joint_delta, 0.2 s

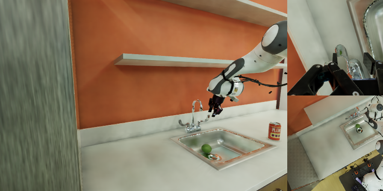R joints -44 48 19 -83 -9 153 -100, 737 -378 126, 44 -9 -89, -85 30 -44, 47. Camera -12 489 396, 91 -40 -12, -40 -92 -2

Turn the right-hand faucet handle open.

R494517517533498489461501
